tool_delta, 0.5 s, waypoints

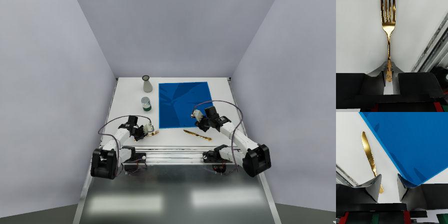R 244 885 395, -36 86 36, 50 -15 85, 40. L -201 954 334, 43 89 17, 37 0 -93, 11. Camera 972, 0 86 50, 100 0 0

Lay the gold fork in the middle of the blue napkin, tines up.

R487466505507494489499 L500500500500500500489
